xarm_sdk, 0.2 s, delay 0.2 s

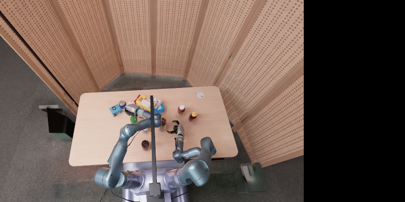R 411 -155 138, 51 82 -26, 85 -52 0, 85, tips -33 76 127, -47 151 132, -46 75 91, -54 66 71, -70 68 55. L 478 141 248, -8 9 -99, 79 62 -1, 31, tips -5 94 117, 12 124 139, 18 75 88, 38 79 89, 57 85 84. Camera -104 -6 1432, 51 -1 -86, -4 -100 -2
right.set_servo_cartesian([411.2, -154.7, 138.2, 179.3, -74.6, 59.1])
right.set_gripper_position(724)
right.move_thumb(-33.3, 75.8, 127.1)
right.move_index(-46.7, 151.0, 131.7)
right.move_middle(-45.7, 74.7, 90.9)
right.move_ring(-54.3, 66.4, 71.3)
right.move_little(-69.9, 67.5, 55.3)
left.set_servo_cartesian([477.8, 141.2, 247.9, -179.5, -7.2, 128.1])
left.set_gripper_position(263)
left.move_thumb(-4.6, 93.9, 117.1)
left.move_index(12.4, 124.2, 139.2)
left.move_middle(18.4, 75.3, 87.9)
left.move_ring(37.8, 79.4, 88.7)
left.move_little(56.6, 84.9, 83.6)

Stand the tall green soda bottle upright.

right.set_servo_cartesian([411.1, -154.7, 138.1, 179.3, -74.6, 59.2])
right.set_gripper_position(782)
right.move_thumb(-33.2, 76.1, 127.0)
right.move_index(-46.7, 150.6, 131.8)
left.set_servo_cartesian([478.6, 141.7, 243.3, -180.6, -6.4, 128.2])
left.set_gripper_position(0)
left.move_thumb(-4.5, 93.6, 117.5)
left.move_index(12.4, 124.0, 139.2)
